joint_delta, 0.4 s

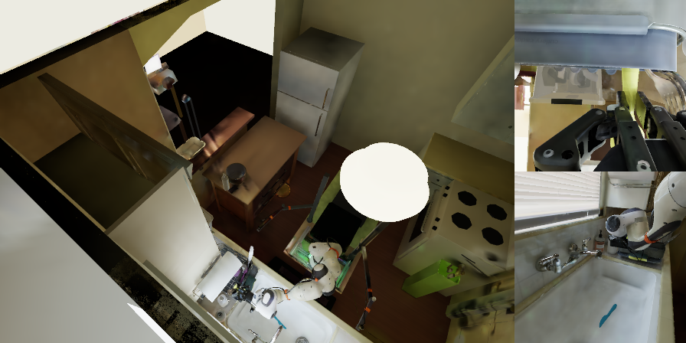R joints 35 50 -65 -104 -46 144 111, 628 -389 376, 2 -94 -33, 100 4 -5, 12. Camera 864 -23 2445, -47 -36 -81, -60 80 0

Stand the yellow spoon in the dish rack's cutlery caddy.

R481531511514509517531488
